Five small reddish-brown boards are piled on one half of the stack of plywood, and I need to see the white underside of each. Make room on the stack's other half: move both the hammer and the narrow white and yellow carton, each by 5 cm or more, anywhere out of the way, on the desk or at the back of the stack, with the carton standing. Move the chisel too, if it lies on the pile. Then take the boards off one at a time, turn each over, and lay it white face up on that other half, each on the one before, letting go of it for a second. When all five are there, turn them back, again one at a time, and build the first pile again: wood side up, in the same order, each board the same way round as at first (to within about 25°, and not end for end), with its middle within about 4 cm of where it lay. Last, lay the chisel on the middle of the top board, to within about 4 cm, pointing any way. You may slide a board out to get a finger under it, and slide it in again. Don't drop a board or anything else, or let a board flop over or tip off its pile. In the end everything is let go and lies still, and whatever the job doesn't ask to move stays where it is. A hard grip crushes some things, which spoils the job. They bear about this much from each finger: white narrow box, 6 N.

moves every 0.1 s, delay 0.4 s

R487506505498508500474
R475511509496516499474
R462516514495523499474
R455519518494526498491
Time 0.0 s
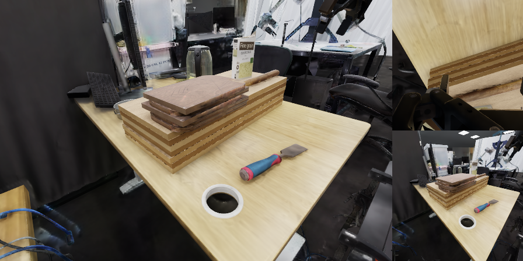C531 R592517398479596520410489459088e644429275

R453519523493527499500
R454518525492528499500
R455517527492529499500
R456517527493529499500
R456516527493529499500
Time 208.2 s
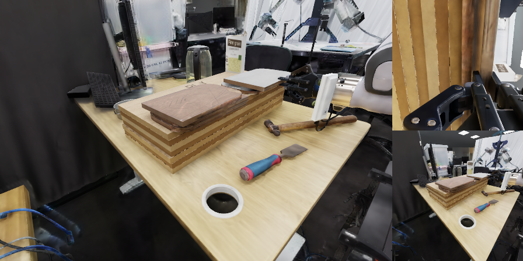C531 R572553420432503573499400503015e610437333

R497502512503499501490e500508513
R498501511e501507512
R499501510
R499501510
R500501509
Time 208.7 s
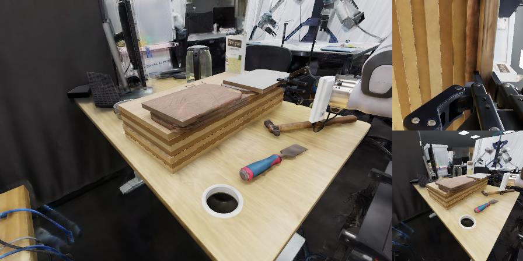C531 R572554421432502573500400502015e608439335

R500501509
R500501508
R500501506
R500501502
hold
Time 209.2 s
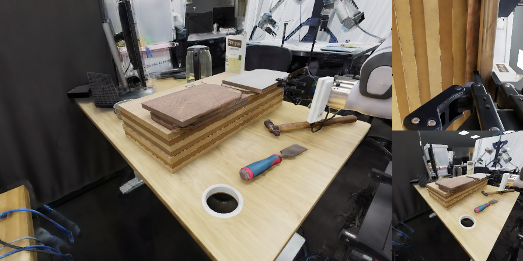C531 R571554422432501573500400501015e609439337

R500501498
R500501497
R500501497
R500501497
R500501497
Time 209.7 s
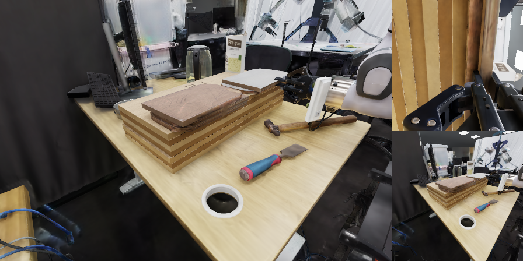C531 R571554425432499573501400500015e608441338

R500501497
R499501497
R499501497
R499501497
R499501498499500500540
R499501497499500500540
R499501498499500500540
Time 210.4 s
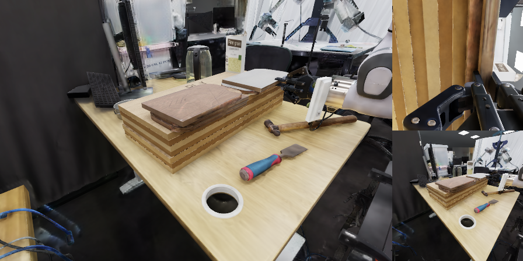C531 R571554425431499573500400500015e609441338

R500500498499500500528
R500500499499500500514
hold
hold
R500498500
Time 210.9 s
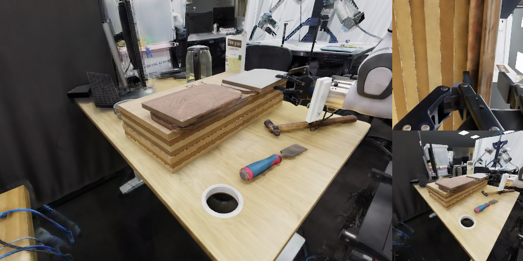C531 R571555424431500572500400500046e609441338

R500498500
R500498500
R500498500
R500498500
R500498500
R507498493
R514497486
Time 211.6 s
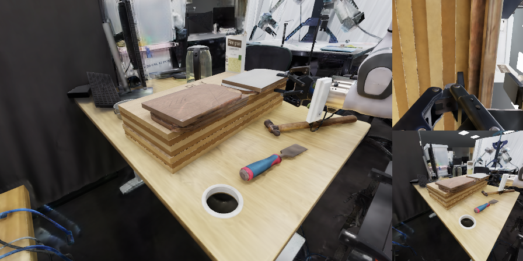C531 R571555424431501572500400501055e609441338

R517494479500499499500
R517489475501499498500
R507477473500495493500
R496467472499492489500
R484455471499489484500
R476444471499487482500
R471440469499485481500
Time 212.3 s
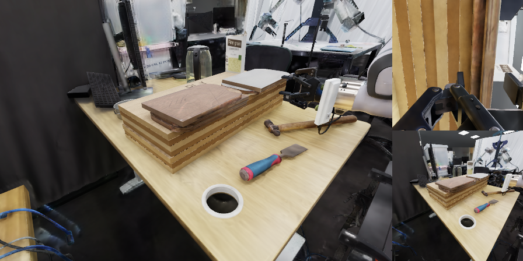C531 R575556419429504571498400504055e612438335

R469439468498484482500
R467444469498484482500
R464450471498484482500
R461458475498484481500
R458463480498483480500
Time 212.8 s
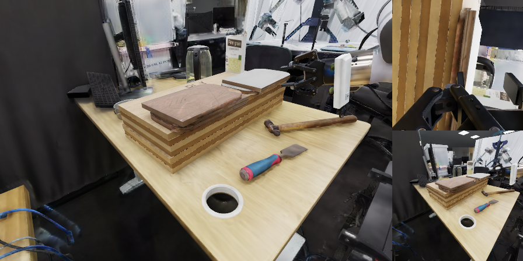C531 R568545410422526557474404508055e626427312

R455468485498483480500
R452472488499484480500
R462482493499489486500
R461487494500489486500
R459491494500487484500
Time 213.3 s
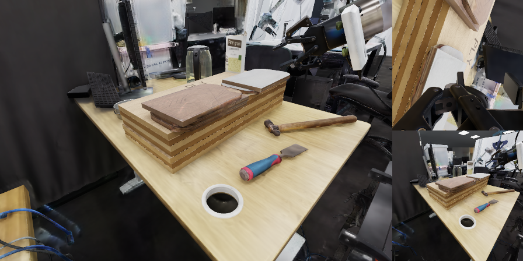C531 R557528398421548538449414504055e639426290

R466495496499489487500
R459497498499489486500
R455503500500487484500
R461508503499489486500
R455512504498488485500
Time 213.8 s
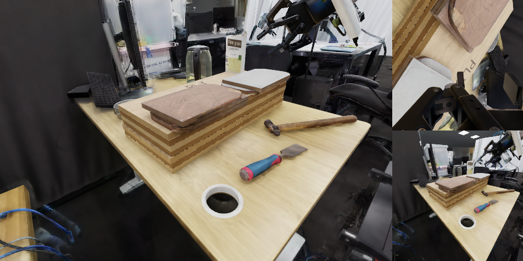C531 R544520394428564526432427493055e638426288

R452516505498487483500
R457516505498489485500
R452518506498488485500
R450521506499487484500
R454521506498488485500
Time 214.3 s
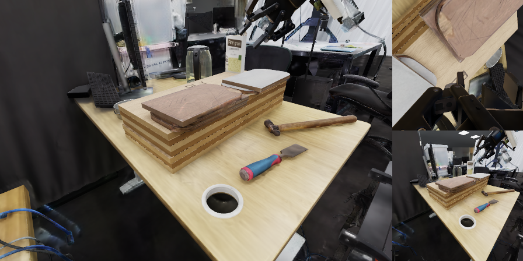C531 R532516392437575520422440480055e632425290

R451523507499488485500
R449526508500488485500
R452527507500489485500
R450530507500489485500
R449532507500488485500
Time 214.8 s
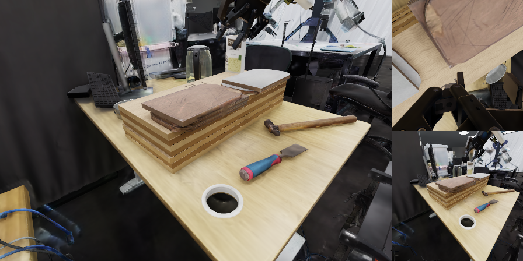C531 R518518392449585517417456466055e622425297

R449532506501488485500
R448534506502488485500
R447537505502488485500
R450537504502489485500
R452541504503490486500
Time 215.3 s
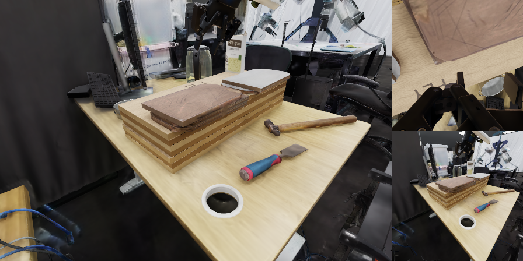C531 R503522394462591517416474452055e610428308

R455544505504490486500
R465541505502493488500
R475543505501495491506
R484543505500497493506
R491540504500499494506
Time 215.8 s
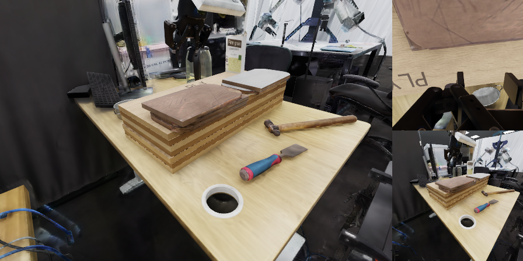C531 R486529395472594521422491438055e598434317

R494538502500500496500
R495535501500500497500
R497533500499500497500
R499532499499500497500
R500529498498501496500
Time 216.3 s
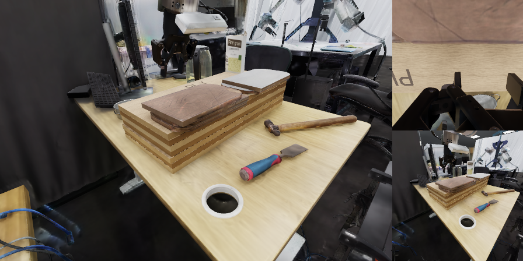C531 R479539396477595523426498433061e589439321

R501529497498501496500
R501529497498501496500
R501530497499500497500
R501531498499500497500
R502529497498501497500
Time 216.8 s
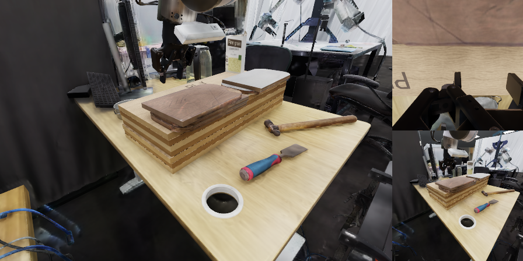C531 R478543396476594524426498433061e587441322

R502526497498501496500
R502523497498501496500
R502522497498500496500
R502522497498500496500
R502522497498500496500
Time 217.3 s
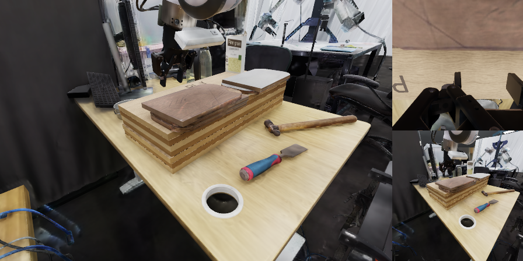C531 R478545396476594524426498433061e586442323

R502520497498501497500
R501514498
R499506500
R498499501
R498495502
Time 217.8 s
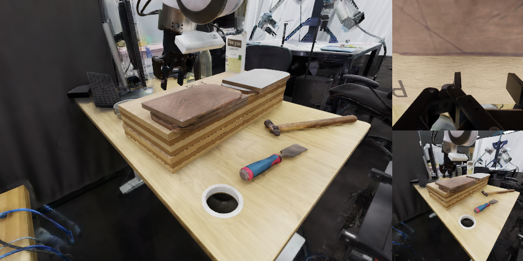C531 R478548396477594524426499433061e586442323

R498495502
R500497501
hold
hold
hold
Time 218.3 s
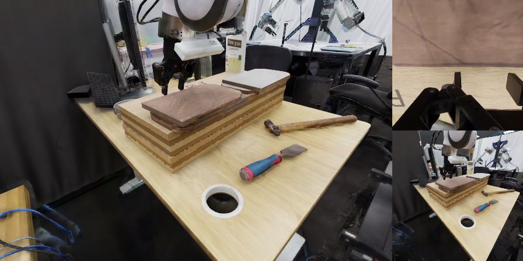C531 R478552395479595523425499434061e584444324

hold
R503501497
R505502494
R507503492
R510504489
R513504487
R514502487
R515499487
R515496488
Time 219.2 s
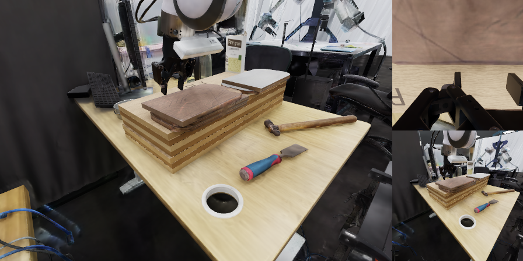C531 R478551395479595522425499434061e584443324

R516496488
R517497486
R517498486
R515498487
R514499488
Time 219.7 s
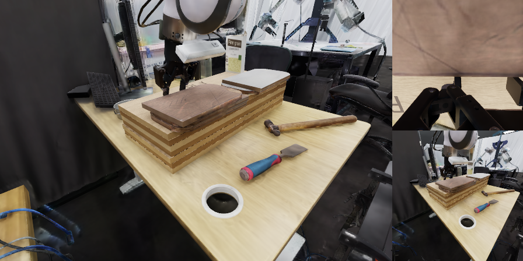C531 R480553393480595522425500434061e585443323

R513500489
R512500490
R512500490
R511501491
R510502492
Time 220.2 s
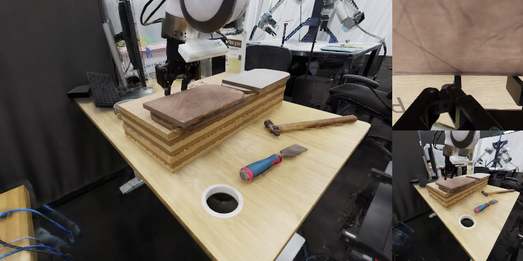C531 R481552392479595523425499434061e586441322

R507503494
R505504497
R502505499
R501505500
R500505500
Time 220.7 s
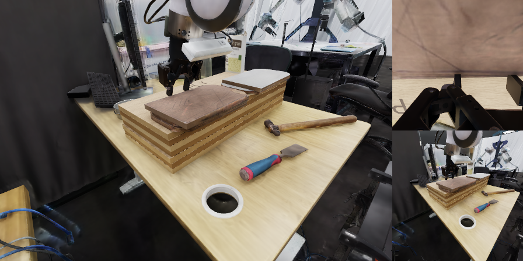C531 R483551390478595523425499434061e588440320

R500505500
R500505500
R500505500
R500505500
R500505500
R500505500
R500505500
R498493503
R495481506
R498468506500498498500
R501455506501497497500
R512442499504494497494
R522434492507491496494
R535430484509489495494
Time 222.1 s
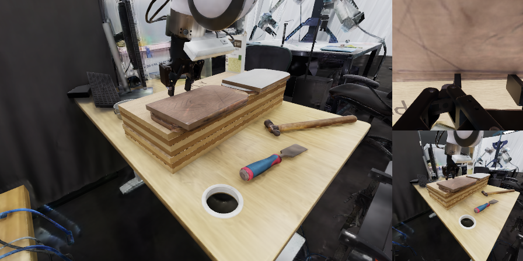C531 R485551389480595523425500434061e589438319

R546431477510488494500
R553433474510486493500
R555435473511486493500
R548444476512484493500
R539452479513483493500
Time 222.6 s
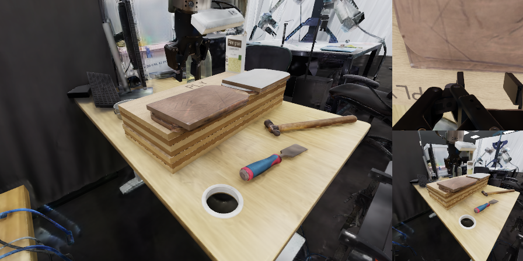C531 R493536386487596526429509430054e597433313

R524468483515481493500
R511480487517480492500
R500491490519479492500
R492497492520479493500
R489500493520479495500
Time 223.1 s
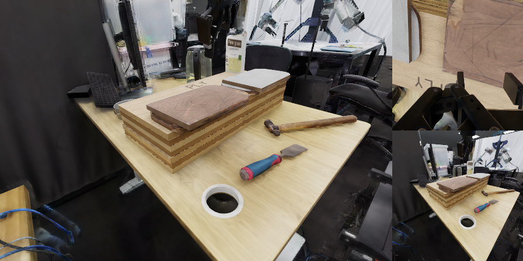C531 R512520376494593536442526423054e616426299

R489500492520480497500
R491500491521480498500
R493500490521480499500
R495500488521480500500
R497501486521481501500
